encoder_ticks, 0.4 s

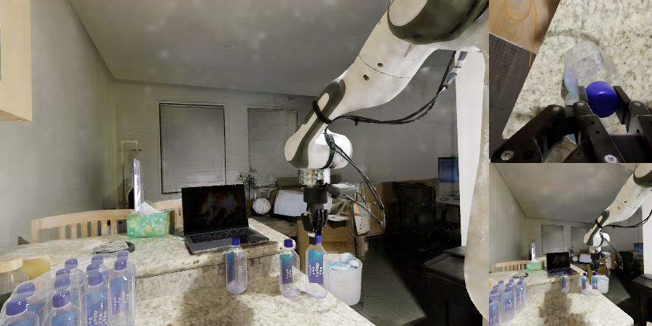R joints -7 -4 -25 -132 1 128 -35, 423 -265 199, 0 4 -100, -4 100 4, 31. Camera 41 409 439, 71 -70 1, -70 -71 -3
1965,2003,1758,546,2062,3504,1653,31

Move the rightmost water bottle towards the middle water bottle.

1976,1968,1785,493,2025,3531,1730,0
